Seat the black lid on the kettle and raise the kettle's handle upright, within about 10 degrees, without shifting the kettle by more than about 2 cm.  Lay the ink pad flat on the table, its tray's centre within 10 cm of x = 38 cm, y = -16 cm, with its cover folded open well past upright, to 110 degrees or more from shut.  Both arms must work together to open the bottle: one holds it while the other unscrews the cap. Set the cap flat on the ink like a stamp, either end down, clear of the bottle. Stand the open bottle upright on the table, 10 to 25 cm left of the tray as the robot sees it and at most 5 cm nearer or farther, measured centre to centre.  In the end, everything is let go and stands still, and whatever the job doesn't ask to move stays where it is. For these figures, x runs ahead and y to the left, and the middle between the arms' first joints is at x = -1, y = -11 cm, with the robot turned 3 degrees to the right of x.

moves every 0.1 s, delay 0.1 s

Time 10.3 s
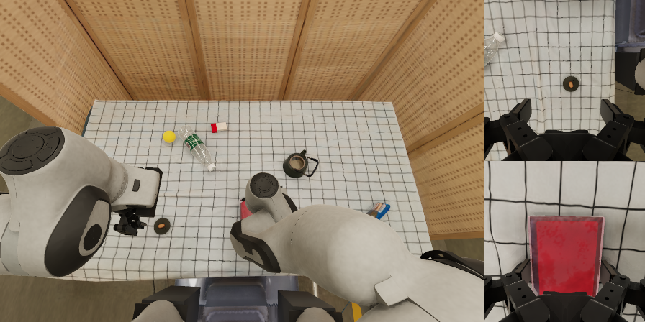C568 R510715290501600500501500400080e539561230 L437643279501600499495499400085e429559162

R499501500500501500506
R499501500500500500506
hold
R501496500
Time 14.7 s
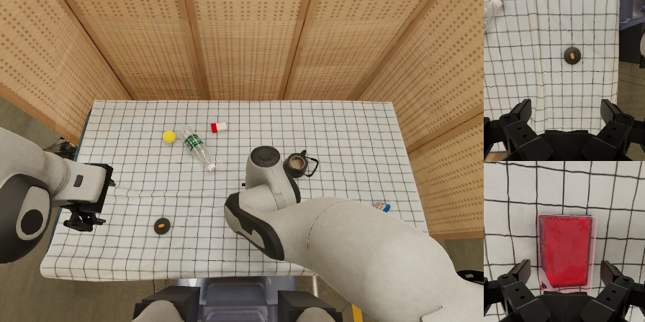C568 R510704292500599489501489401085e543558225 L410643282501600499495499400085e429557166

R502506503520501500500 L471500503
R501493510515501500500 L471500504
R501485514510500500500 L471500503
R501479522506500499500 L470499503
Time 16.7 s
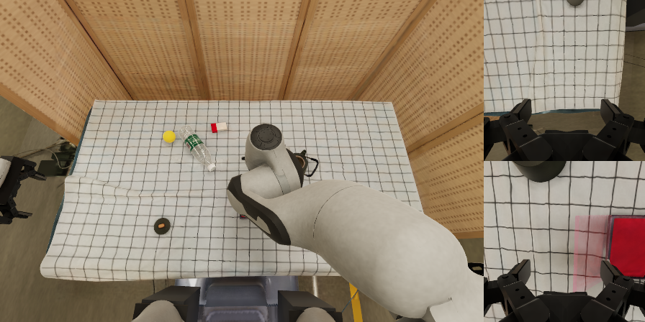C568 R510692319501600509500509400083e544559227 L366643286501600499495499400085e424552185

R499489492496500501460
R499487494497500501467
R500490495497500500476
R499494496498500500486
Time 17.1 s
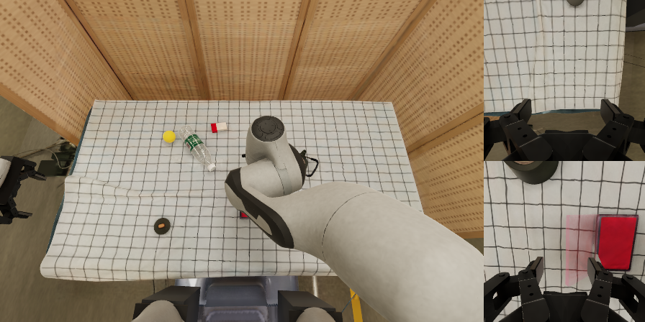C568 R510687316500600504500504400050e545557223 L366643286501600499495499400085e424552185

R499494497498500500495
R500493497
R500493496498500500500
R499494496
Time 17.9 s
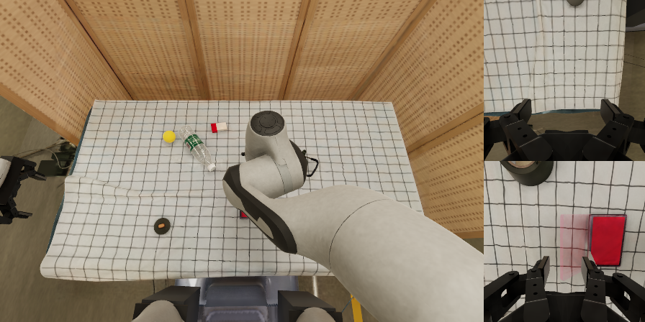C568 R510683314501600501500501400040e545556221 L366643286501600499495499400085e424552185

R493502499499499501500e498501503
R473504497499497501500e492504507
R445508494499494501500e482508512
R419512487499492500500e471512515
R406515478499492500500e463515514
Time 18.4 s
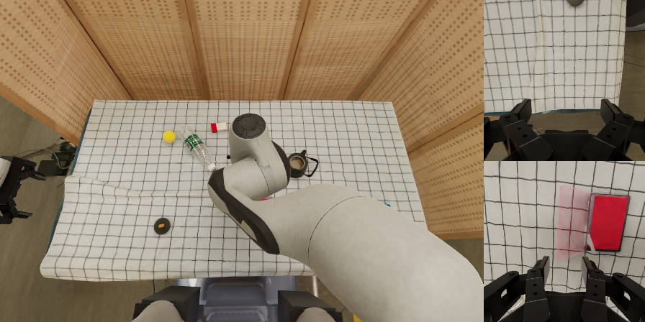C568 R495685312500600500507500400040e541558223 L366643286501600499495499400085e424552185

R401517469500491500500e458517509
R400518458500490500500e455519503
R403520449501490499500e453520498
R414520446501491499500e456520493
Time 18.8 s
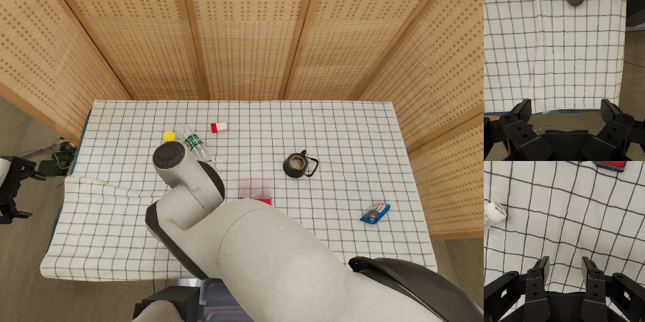C568 R453692295499600499522499402040e524565226 L366643286501600499495499400085e424552185

R430518449501492499500e462518489
R450514459501494500500e471514489
R472508476e483509492
R491502494e494503497
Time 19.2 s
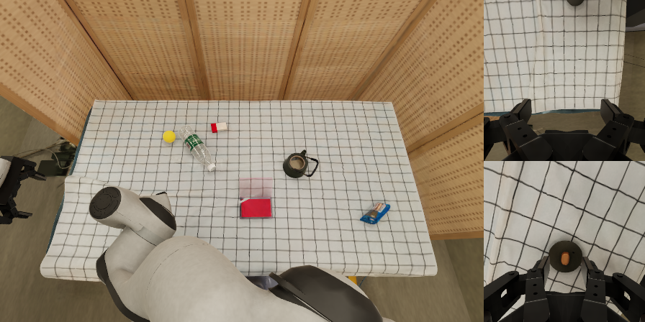C568 R426699275500600500533500406040e510572222 L366643286501600499495499400085e424552185

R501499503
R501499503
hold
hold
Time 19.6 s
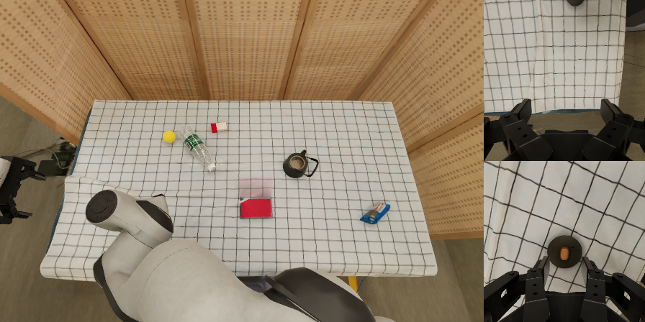C568 R425699274500600500532500405040e508572222 L366643286501600499495499400085e424552185

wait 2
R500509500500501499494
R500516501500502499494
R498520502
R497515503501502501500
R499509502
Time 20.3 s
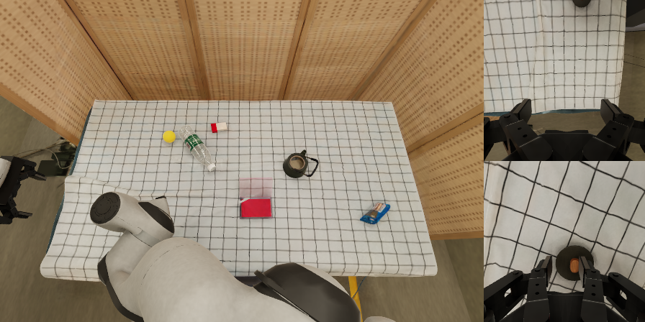C568 R424705274501600500531500405034e506575223 L366643286501600499495499400085e424552185

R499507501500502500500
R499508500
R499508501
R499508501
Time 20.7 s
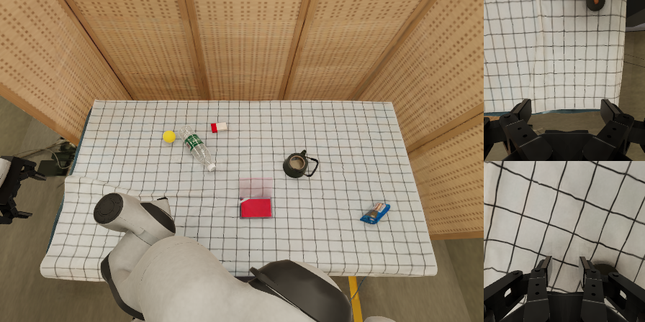C568 R424708275501600500529499404034e505577224 L366643286501600499495499400085e424552185

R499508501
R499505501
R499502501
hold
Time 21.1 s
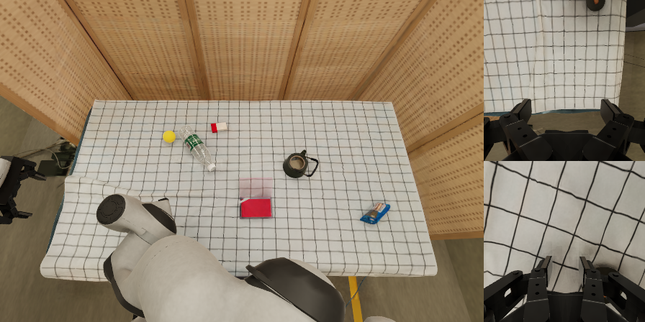C568 R424710275501600500529499404034e504577224 L366643286501600499495499400085e424552185

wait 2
R498488493
R497475486
R495479476
R496494474
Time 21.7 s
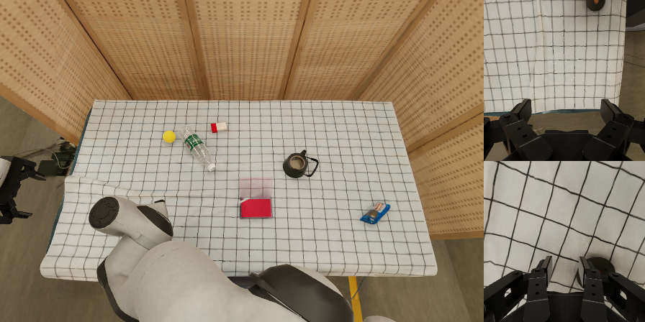C568 R423704271500600500528500404034e505575222 L366643286501600499495499400085e424552185

R496508477
R496506485
R497502491
R499505493
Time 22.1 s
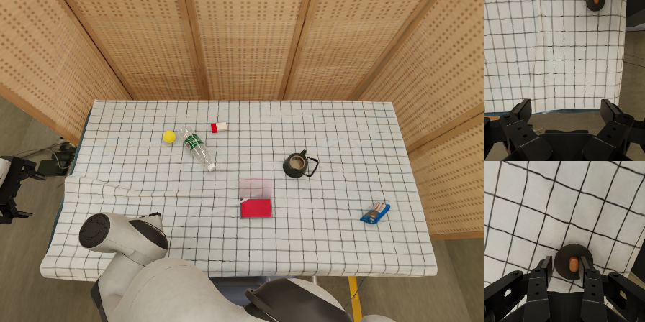C568 R421705263501600500528500404034e505574219 L366643286501600499495499400085e424552185

R499508493
R498507494
R498505495
R499505498
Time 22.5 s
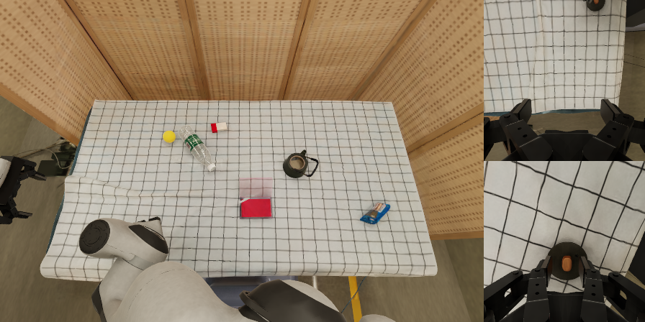C568 R420708260501600500528499404034e504574218 L366643286501600499495499400085e424552185

R499507500
R500509501
R499505501
hold
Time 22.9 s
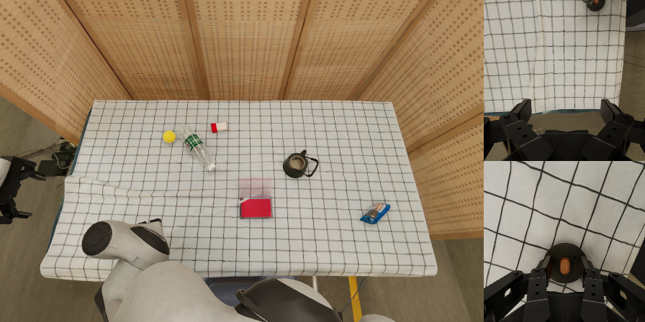C568 R420710259501600500528499404034e503575218 L366643286501600499495499400085e424552185

hold
hold
hold
hold
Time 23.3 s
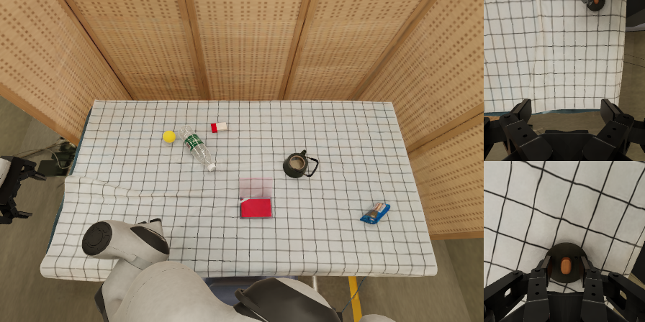C568 R420710260501600500528500404034e503576218 L366643286501600499495499400085e424552185

hold
R499500499
R498500498
R498500499500500500466
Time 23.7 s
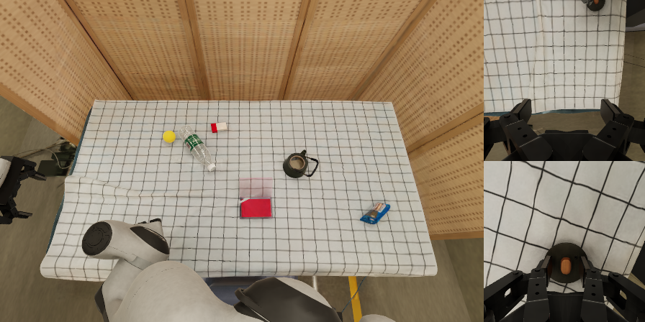C568 R420710259501600500528500404034e503576219 L366643286501600499495499400085e424552185

R499500500500500500466
R499501500500500500469
R500501500500500500478
R500501500500500500486
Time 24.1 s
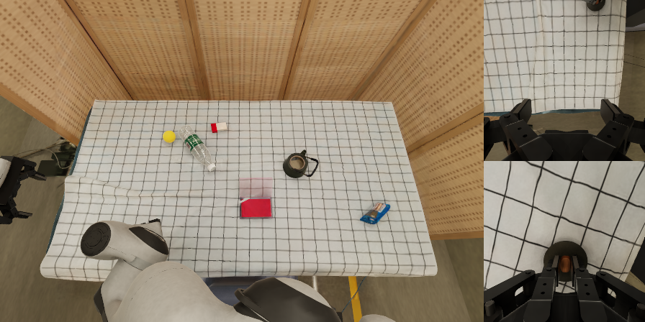C568 R420710259501600500528500404014e503575218 L366643286501600499495499400085e424552185

R500501500500500500487
R500486500500500500487
R500471500
R500459500
R501460499
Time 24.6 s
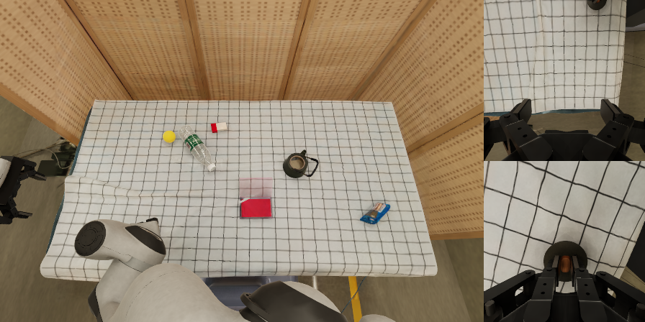C568 R419703259500600500528500404014e505573217 L366643286501600499495499400085e424552185

R502481499
R501496499
R501503499
hold
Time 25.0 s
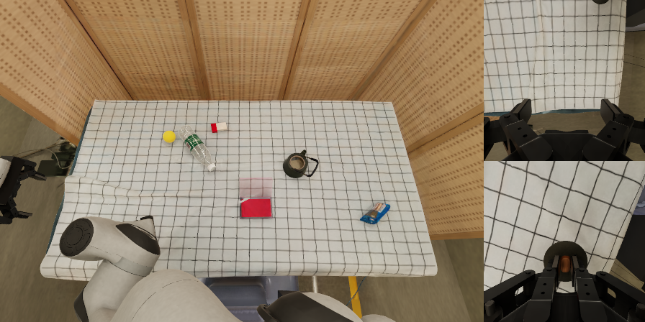C568 R420696259501600500528499404014e509569215 L366643286501600499495499400085e424552185

R499498500
R500498500
hold
hold
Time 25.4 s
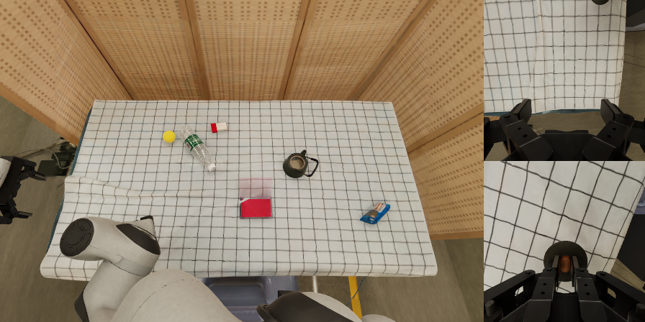C568 R419696259501600500528500404014e509569216 L366643286501600499495499400085e424552185

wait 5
R503499506500501500490e501500502
R512498524500505500490e505499507
R528497548500509500490e511498515
R545496570500513500490e518497522
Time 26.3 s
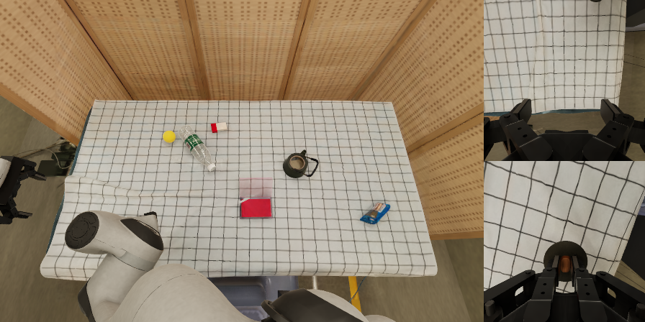C568 R423695266500600500523500403014e511569218 L366643286501600499495499400085e424552185

R561494581500517500490e524496526
R574493586500519500490e529496526
R589492586500521500490e533495526
R602492583500522500490e536496524
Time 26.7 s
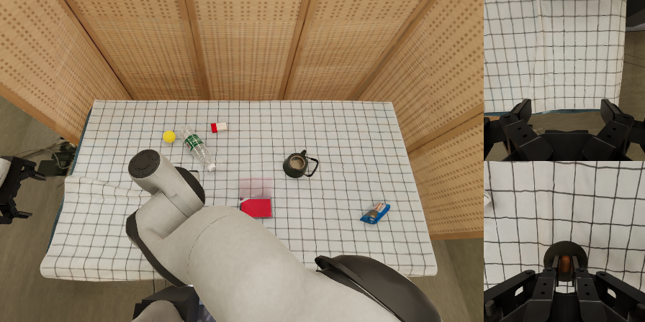C568 R451693300500600500496500400014e521567228 L366643286501600499495499400085e424552185

R611492574499522500490e539496520
R615492561499522500490e539496516
R613493548500521500490e538496512
R608494534500519500490e536496507
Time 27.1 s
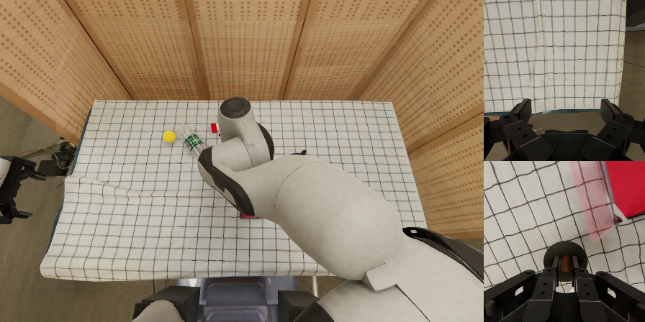C568 R499690330500600500463500407014e537566235 L366643286501600499495499400085e424552185

R597495522500517500490e532497504
R580495513499514500490e526498502
R557496507499510500490e519498500
R531497503500506500490e510499500
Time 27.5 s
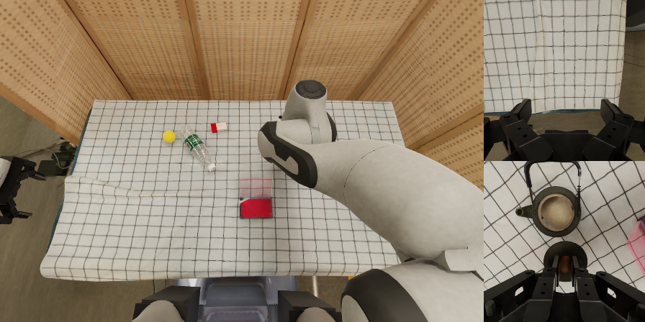C568 R539687339500600500442500419014e549564237 L366643286501600499495499400085e424552185

R508499501e503500500
R497500499
R497501499
hold
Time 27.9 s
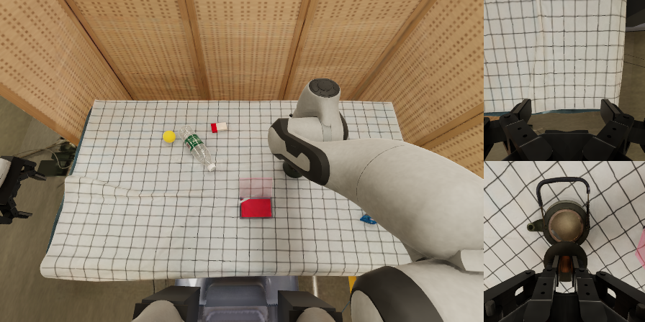C568 R543687339500600500439500421014e552564237 L366643286501600499495499400085e424552185

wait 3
R510507493500499500490
R518513487500498500490
R521515484500497500490
R514509489
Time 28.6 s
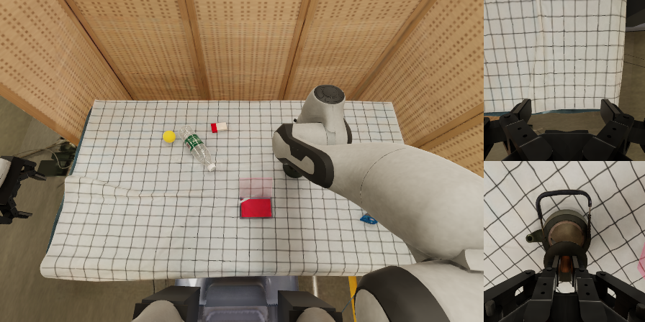C568 R548691336500600500440500420014e553564237 L366643286501600499495499400085e424552185

R505508495
R503511497
R502513498
R502510499
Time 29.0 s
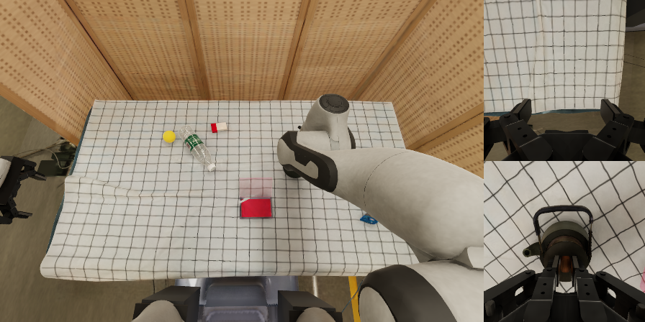C568 R551695333500600500441500419014e554564237 L366643286501600499495499400085e424552185

R501506501
R501505501
R500506501
R499506501
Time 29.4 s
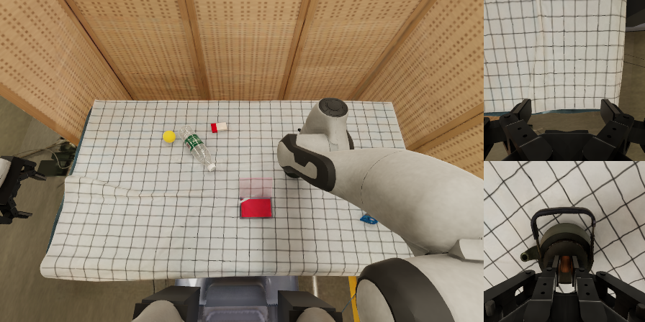C568 R552697333500600500441500419014e554565238 L366643286501600499495499400085e424552185

R499506501
R499506500
R499504500
hold
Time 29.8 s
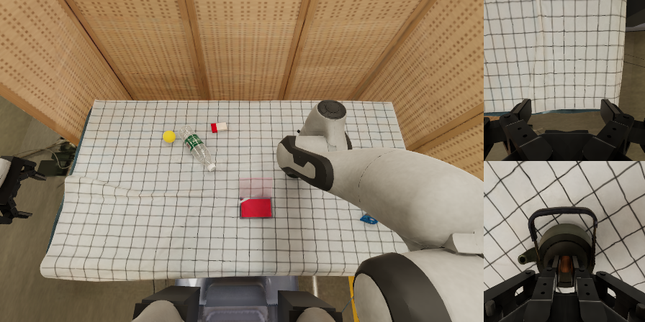C568 R552699333500600500441500419014e554566239 L366643286501600499495499400085e424552185

hold
hold
R500501501500499500517
R500501501500499500517
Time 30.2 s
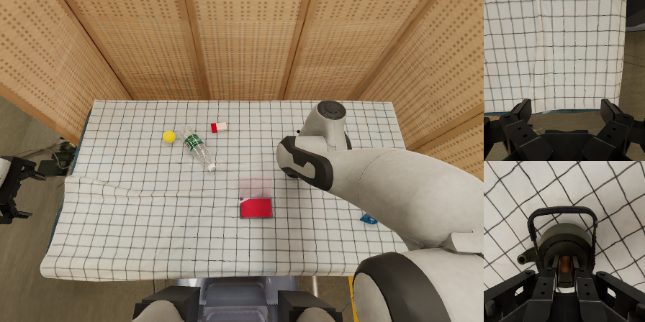C568 R551700333500600500441500419014e554566239 L366643286501600499495499400085e424552185

R500501500500500500517
R500501500500500500508
R503480498501500502500
R507458496502500503500
